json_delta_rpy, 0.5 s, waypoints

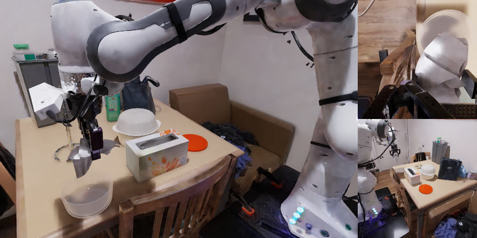R 418 504 228, 3 0 -100, 100 -7 3, 63. Camera -62 634 545, 67 -61 -42, -64 -76 7

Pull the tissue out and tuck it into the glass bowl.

{"arm": {"position": {"x": 11.4, "y": 19.7, "z": -54.1}, "rotation": {"roll": 0.1, "pitch": 1.8, "yaw": -0.6}, "grip": 0.27}}
